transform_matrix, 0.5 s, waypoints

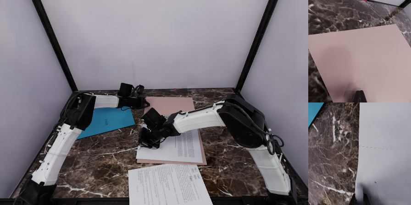R 272 81 19, 20 58 -79, -6 -80 -60, 8. L 566 56 15, 41 -75 -52, -50 -66 56, 0. Camera -185 2 657, 77 1 -64, 0 -100 -2
right matrix: 0.979 -0.063 0.196 0.272 -0.167 -0.799 0.578 0.081 0.120 -0.598 -0.792 0.019; gripper: 0.008
left matrix: 0.766 -0.497 0.408 0.566 -0.030 -0.662 -0.749 0.056 0.642 0.561 -0.522 0.015; gripper: 0.000

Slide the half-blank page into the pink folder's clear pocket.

right matrix: 0.978 -0.060 0.198 0.272 -0.160 -0.826 0.540 0.069 0.131 -0.560 -0.818 0.018; gripper: 0.000
left matrix: 0.814 -0.448 0.369 0.554 -0.056 -0.694 -0.718 0.062 0.578 0.564 -0.590 -0.012
